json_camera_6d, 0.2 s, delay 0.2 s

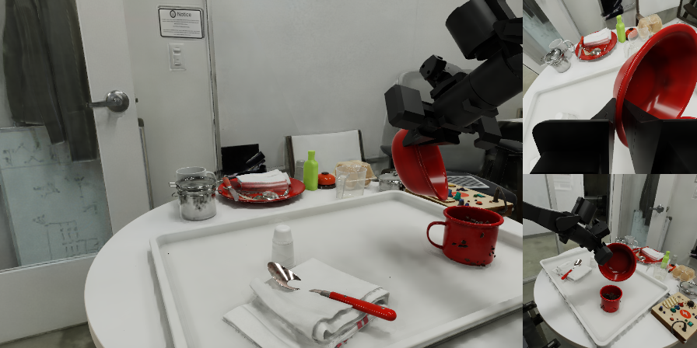R 248 -53 576, -33 41 85, 94 17 28, 3. Camera 321, -3 -97 -26
{"arm": {"position": [0.248, -0.053, 0.576], "rotation": [0.031, -0.897, 0.442, 0.943, 0.172, 0.284], "gripper": 0.003}}

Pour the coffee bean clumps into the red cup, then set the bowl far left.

{"arm": {"position": [0.141, -0.021, 0.568], "rotation": [-0.700, -0.685, 0.202, 0.624, -0.448, 0.640], "gripper": 0.000}}
